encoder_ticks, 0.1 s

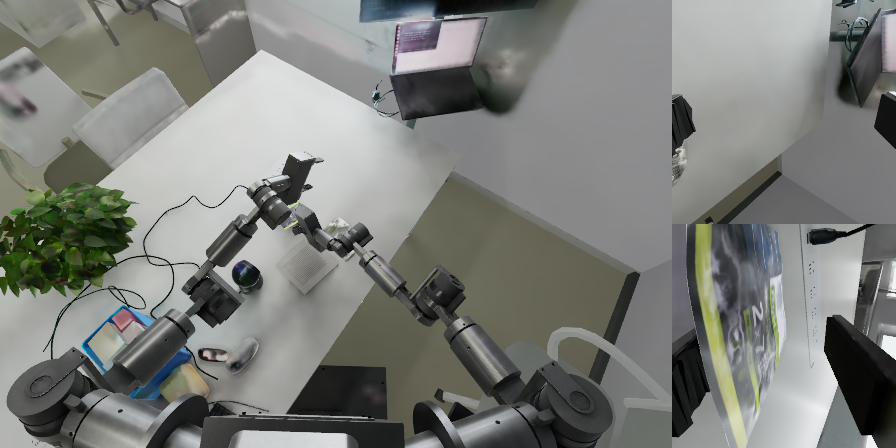R joints 156 -97 -145 -21 38 25 -87, 688 119 68, 65 57 -50, 38 33 86, 49. L joints 24 99 -57 -53 -12 70 -103, 743 40 274, 62 -45 -64, 53 -37 77, 96. Camera 38 -46 1321, 44 1 -90, 3 -100 1
3821,940,403,1812,2484,2330,1055,49,2325,3175,1394,1445,1910,2846,876,96

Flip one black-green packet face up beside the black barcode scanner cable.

3811,946,403,1800,2475,2329,1063,84,2323,3166,1415,1442,1894,2842,864,96
